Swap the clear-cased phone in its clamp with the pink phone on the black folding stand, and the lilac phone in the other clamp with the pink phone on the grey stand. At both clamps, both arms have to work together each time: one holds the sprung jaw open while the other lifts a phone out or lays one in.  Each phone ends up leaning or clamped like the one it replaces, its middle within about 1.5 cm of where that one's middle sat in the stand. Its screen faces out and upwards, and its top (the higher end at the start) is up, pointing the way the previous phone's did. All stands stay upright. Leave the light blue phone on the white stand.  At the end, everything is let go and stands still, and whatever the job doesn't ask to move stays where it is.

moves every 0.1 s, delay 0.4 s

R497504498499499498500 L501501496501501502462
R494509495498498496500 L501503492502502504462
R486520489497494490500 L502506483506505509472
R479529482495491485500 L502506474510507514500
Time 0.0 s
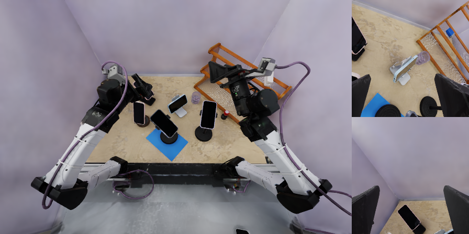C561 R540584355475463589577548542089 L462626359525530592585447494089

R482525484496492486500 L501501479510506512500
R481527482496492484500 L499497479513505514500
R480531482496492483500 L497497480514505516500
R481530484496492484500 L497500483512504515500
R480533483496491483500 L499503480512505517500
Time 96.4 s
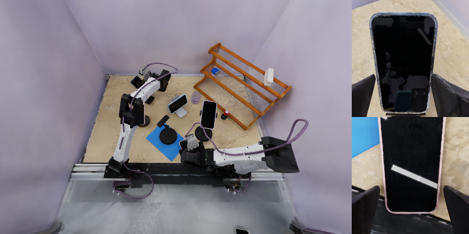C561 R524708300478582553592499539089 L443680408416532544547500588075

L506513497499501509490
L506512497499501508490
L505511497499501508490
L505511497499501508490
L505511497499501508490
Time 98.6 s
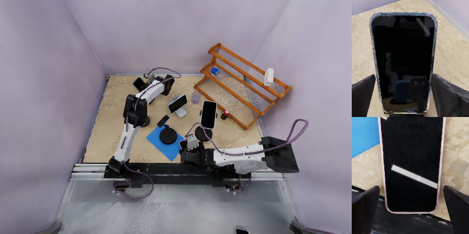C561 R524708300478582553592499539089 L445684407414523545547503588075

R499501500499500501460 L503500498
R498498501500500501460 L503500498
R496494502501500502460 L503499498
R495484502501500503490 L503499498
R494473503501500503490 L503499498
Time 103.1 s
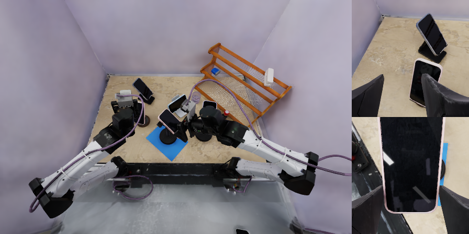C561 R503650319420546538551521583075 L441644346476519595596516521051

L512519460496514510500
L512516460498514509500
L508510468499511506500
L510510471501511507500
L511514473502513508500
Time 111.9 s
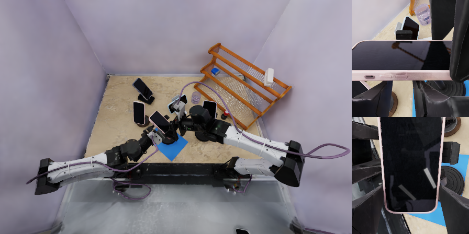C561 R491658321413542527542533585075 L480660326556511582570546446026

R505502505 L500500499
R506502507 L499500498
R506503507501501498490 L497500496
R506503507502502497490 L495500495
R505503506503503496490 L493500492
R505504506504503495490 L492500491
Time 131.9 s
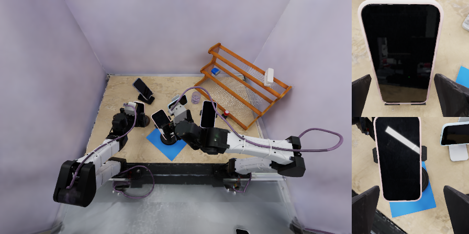C561 R496649321447547571581502559089 L444688357524538589597497476088

R500505497
R500502498
hold
hold
hold
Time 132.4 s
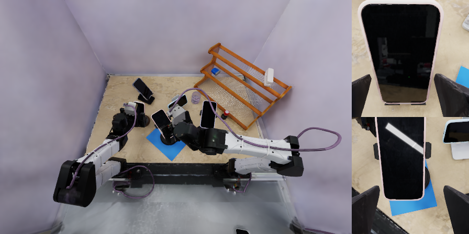C561 R496652320447549569580501560089 L444688357524538589597497476088

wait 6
R497502500
R493506500
R489512501
R487518501500500498500
R488520502
R491514501
R494510502
R496508503
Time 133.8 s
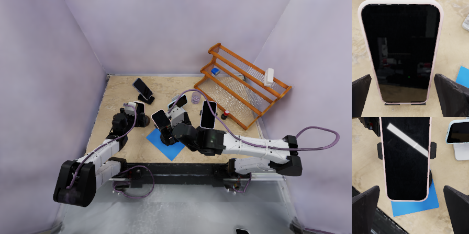C561 R494653320446548569579501561089 L444688357524538589597497476088

R496510504
R497512504
R497510504
R498509505
R498508505
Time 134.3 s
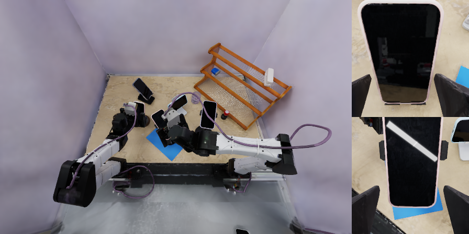C561 R491657320446549569579501561089 L444688357524538589597497476088

R499507504
R500507503
R500505502
R500504503
R501504502
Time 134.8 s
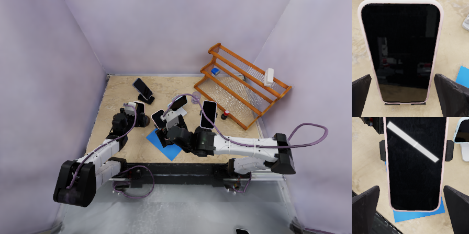C561 R489660320446549569579501561089 L444688357524538589597497476088

R501505502
R501504502
R501504502
R501502502
hold
hold
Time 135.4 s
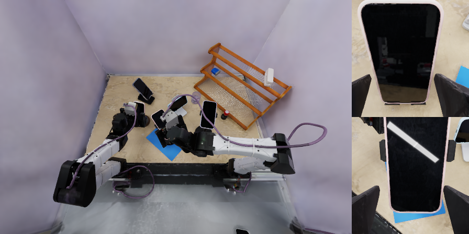C561 R489661320446549569579500562089 L444688357524538589597497476088

hold
hold
hold
R500499500501500500460
R500500500500500500460
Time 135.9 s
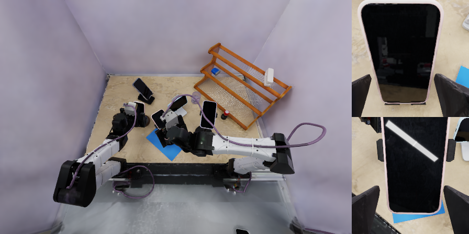C561 R489661321447549569579500561089 L444688357524538589597497476088

R500500500500500500460
R499499499500500501460
R499499499500500501460
R499499499500500501460
hold
hold
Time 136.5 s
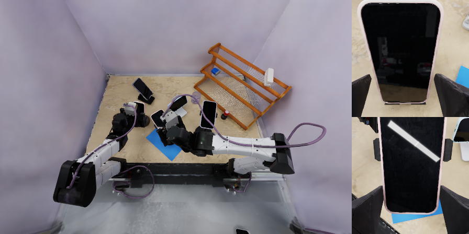C561 R490661321447549569579499561075 L444688357524538589597497476088

R500499499500498501490
R500499500500497500490
R500499500500494500490
R500499500500490500490
R501499500500488500490
R501499500500486500490
R500499499499485499490
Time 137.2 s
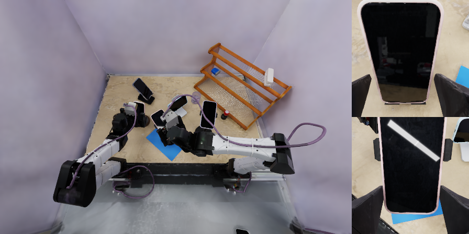C561 R490662321447549569579499561075 L444688357524538589597497476088

R499499499499484499490
R498499498500485499490
R498499497500486500490
R498500496500488500490
R497500495499489500490
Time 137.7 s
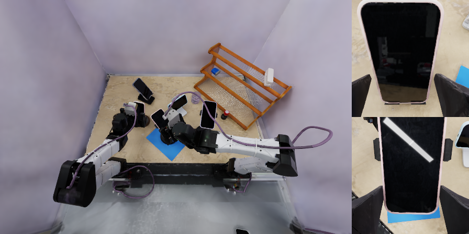C561 R491661323439549562571500570075 L444688357524539589597497476088

R497500495499491500490
R497500494499493500490
R497500493499494500490
R498500493499495500490
R498500494499496500490
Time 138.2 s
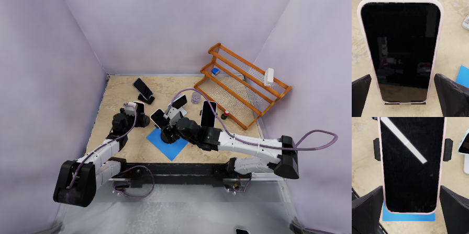C561 R491661324433549557564499576075 L444688357524539589597497476088

R498500494498497501490
R499500496
R499500496
R499500497
R498500497
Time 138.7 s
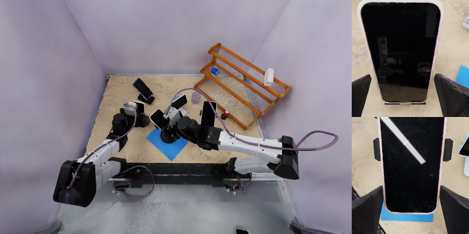C561 R491661324432549555562498578075 L444688357524539589597497476088

R498499497
R498500497
R499500497
R499500497
R499500497
R499500498
R499500498
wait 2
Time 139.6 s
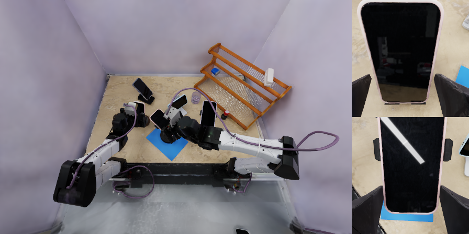C561 R491661324432549554562499579075 L444688357524539589597497476088

hold
R500500500
R500500500500500500515 L500500500500500500460
R500500500500500500515 L500500500500500500460
R500500500500500499514 L500500500500500500460
R503500505502502498500 L500500500500500500460
R504499507503503498500 L500500500500500500460
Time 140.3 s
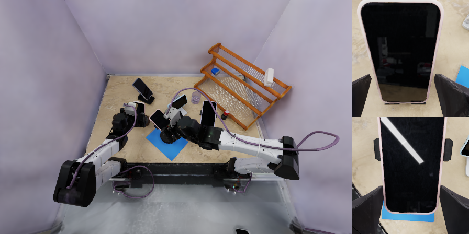C561 R491661324431549554561500579075 L444688357524539589597497476083

R504498508504503498500 L500500500500500500460
R503497508504503499500
R503497508504503499500
R502497507504502499500
R502497506504502499500
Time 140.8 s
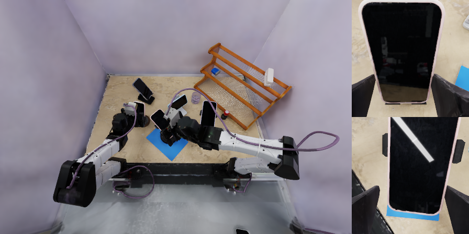C561 R490662321429550550559504581089 L444688357523539589597497476075

R501497505503502500500
R501497505
R500497504
R499497503
R499497502
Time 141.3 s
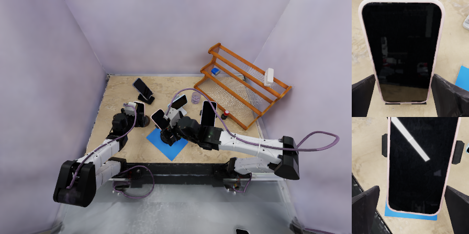C561 R491662322430550551560501580089 L444688357523539589597497476075

R499498501
hold
hold
hold
hold
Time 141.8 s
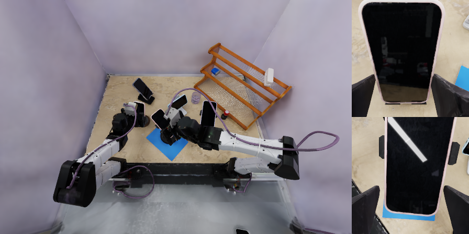C561 R491662323431549553561500579089 L444688357523539589597497476075

hold
R501498499 L500496502
R502496499 L501493503501500500490
R504490497 L501484508503500500490
R506485494 L502476512504500499490
R511476491 L503467516505500499490
R515470488 L504458519507500499490
R525469491499505500500 L503447514509501498490
R534472495497510499500 L502437508510502497490
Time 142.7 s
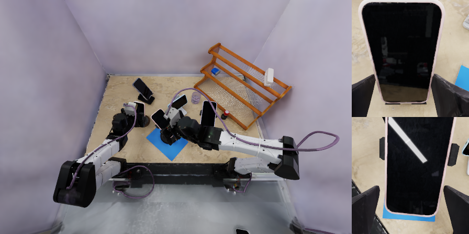C561 R491661323431549553561500579089 L444688357523539589597497476075

R542481502496515498500 L498434495508502497490
R545488507494519497500 L496437484504503496490
R545495510494519497500 L493447478500503496490
R545498512494519497500 L492457472496503496490
R546498514494520497500 L494463468493503496490
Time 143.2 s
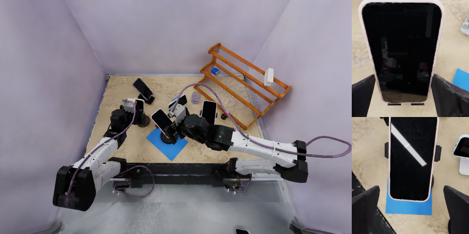C561 R498648321432546557565502576089 L444678358524538589597497476075

R546496513494519498500 L495464464491503496490
R534497509495514498500 L499470474494503497490
R535498509495514499500 L501470472494501497490
R537499509495515498500 L502471469493499498490
R541499511495517498500 L501469464492496498490
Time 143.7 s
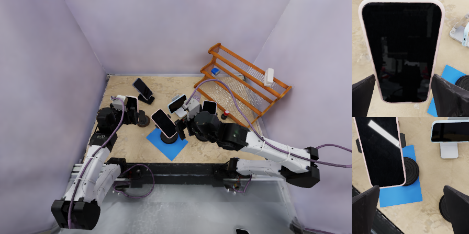C561 R511645325445549568579504561089 L440663348524541588597492477075

R544496512495518499500 L506464462494496498490
R544496512495518499500 L511466460494496498490
R544497512494517499500 L514472460493496498490
R543498511494517498500 L517476462492495498490
R542498510494516498500 L519479465493494498490
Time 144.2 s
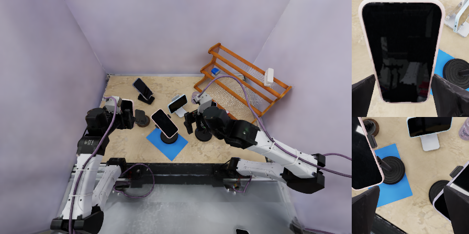C561 R521643329455550574587506548089 L439656337523549584597489480075

R540499508494515498500 L519480469494493498490
R532500505495511499500 L510483481496489499490
R530500504495511499500 L509486487497485499490
R530499504495511499500 L512488489497483499490
R532497506494512500500 L520487484497485499490
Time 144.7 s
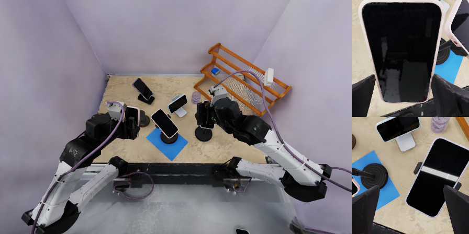C561 R538640337474553581596507526089 L452648317533559574594486469075

R526499504494510500500 L516486490499486497490
R518502501494507500500 L516489492499484498490
R511506499494504500500 L516491491499485498490
R511507499493504500500 L524490485498488498490
R510505499494503500500 L522491489499490498490
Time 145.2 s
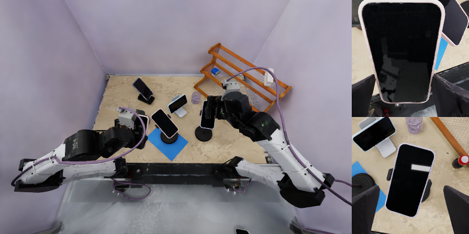C561 R550636342488553584599508509089 L463647307531568567594487470075

R505505498495502500500 L522494490498490499490
R501506496495500500500 L523495490498491499490
R500506496495500500500 L529495486497493500490
R500506496495500500500 L524494488498495499490
R500506496495500500500 L525498488497495500490
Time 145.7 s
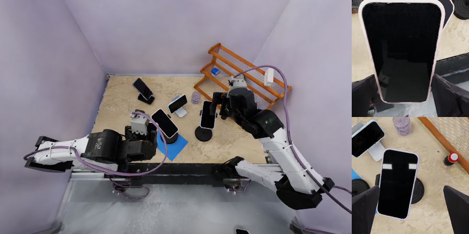C561 R554636343492555583600508504089 L472648300524573564597488478075

R500505496496500500500 L527501486496495501490
R501504497 L533501483494496501490
R501502498 L526500486496497502490
L526504487495497502490
L527504487494497501490
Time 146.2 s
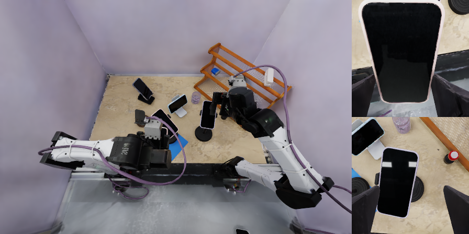C561 R553637342492557582600508504089 L483650294517578561598490485075

L535505485493496501490
L529505487494497501490
L530509488493497501490
L530511488492496500490
L536512487491495500490
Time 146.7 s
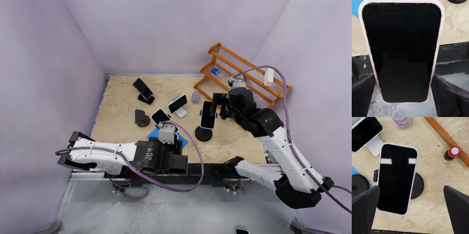C561 R554638341493559581600508503089 L494654289513582555599492488075

L531510490493496500490
L530515493491495500490
L529517496490494499490
L533520498488493499490
L528516499490494499490
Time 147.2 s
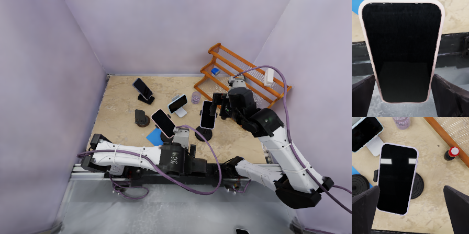C561 R554638341493559581600508503089 L507660283509588547599494492075

L525522501489494499490
L522525504488493498490
L522528508487492498490
L516537514488492500490
L509544517489494502490
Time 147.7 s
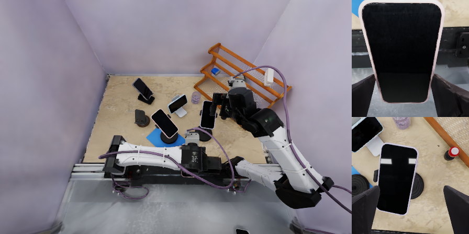C561 R554638341493559581600508503089 L518670281505593536600496498075

L504540516490495502490
L500536519494497502490
L498534521497499503490
L496525516499501503490
L494526516499501504490
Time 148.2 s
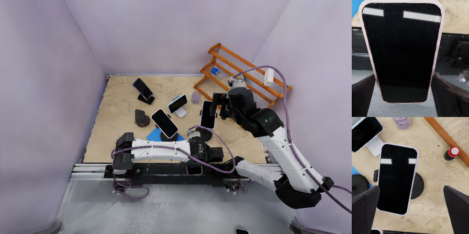C561 R554638341493559581600508503089 L523682285503597524600495509075

L494525517499501504490
L494520514499501503490
L493521515499501504490
L494519514499501504490
L494516512499502504490
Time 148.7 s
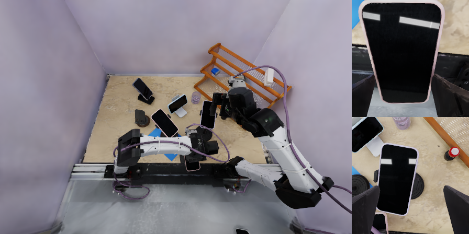C561 R554638342493559581600508503089 L523693291500598520599498512075

L494515511499501504490
L493514510499501504490
L493512509499501504490
L493512508499501504490
L493511507499501504490
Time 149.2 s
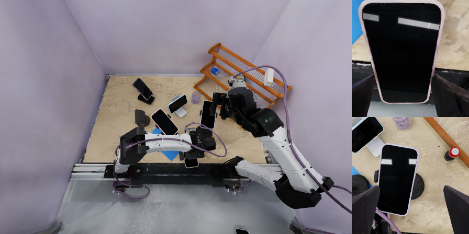C561 R554638342492558581600508503089 L522700296498598520599499513075

L493510507499501504490
L493510507499501503490
L493509507499501503490
L493507505499501503490
L494505503499501504490
